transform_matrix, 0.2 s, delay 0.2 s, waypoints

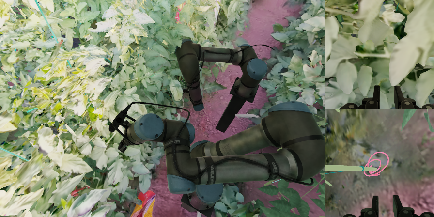R 486 -175 298, 32 24 -91, -34 -87 -35, 22. L 398 394 939, 47 -2 -88, -2 -100 2, 22. Camera 113 588 1715, 24 -44 -86, -88 -48 0
right matrix: 0.882 -0.343 0.324 0.486 -0.428 -0.871 0.241 -0.175 0.199 -0.351 -0.915 0.298; gripper: 0.022
left matrix: 0.880 -0.020 0.474 0.398 -0.009 -1.000 -0.025 0.394 0.474 0.017 -0.880 0.939; gripper: 0.022

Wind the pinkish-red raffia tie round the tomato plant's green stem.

right matrix: 0.915 -0.221 0.337 0.433 -0.287 -0.945 0.160 -0.141 0.283 -0.243 -0.928 0.364
left matrix: 0.880 -0.018 0.474 0.398 -0.008 -1.000 -0.023 0.394 0.475 0.016 -0.880 0.939
